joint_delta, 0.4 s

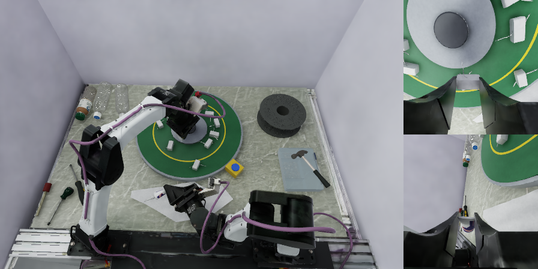R joints 80 102 25 69 48 75, 169 71 115, 84 53 -9, 12 -35 -93, 26. L joints -32 124 110 -56 3 11, 399 52 102, 27 -24 -93, -69 -72 -2, 38. Camera -104 -44 867, 54 2 -84, 3 -100 0

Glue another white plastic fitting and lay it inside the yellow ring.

R500500500500500500494 L586507520426626821462
